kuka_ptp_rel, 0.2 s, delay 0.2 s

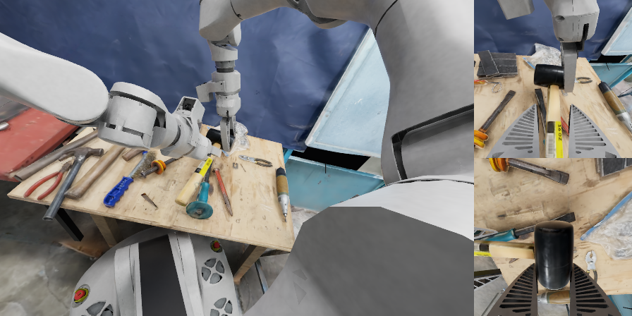R joints 48 -13 -154 -67 76 -61 64, 339 -290 143, -28 -16 -95, 73 -67 -11, 63. L joints -36 24 123 -128 -129 -6 39, 292 -194 160, 41 -58 -70, -66 -72 21, 59. Base. Head -27 47. Camera -115 -3 578, 59 -44 -68, -40 -89 23

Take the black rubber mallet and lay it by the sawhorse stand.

R: PTP_REL {A1 1.10, A2 -1.79, A3 -0.29, A4 -2.98, A5 -0.11, A6 1.21, A7 -1.69}
R: GRIP(22.6)
L: PTP_REL {A1 -0.96, A2 1.06, A3 -0.20, A4 -1.44, A5 -0.48, A6 0.23, A7 0.31}
L: GRIP(60.4)
